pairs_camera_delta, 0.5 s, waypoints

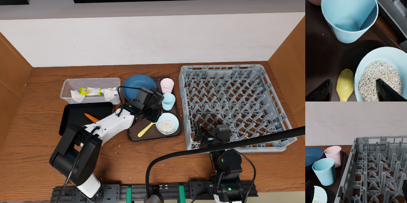R 232 94 692, -12 -82 56, 99 -7 11, 91. L 23 51 827, 49 5 87, 78 43 -46, 45. Camera 849, -1 -50 -87

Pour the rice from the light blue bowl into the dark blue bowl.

R: position x=+0 y=+0 z=+0 rotation rx=+0.1 ry=-0.1 rz=+0.1 | L: position x=+10 y=+18 z=+33 rotation rx=+0.2 ry=-0.1 rz=+0.2 grip=-17
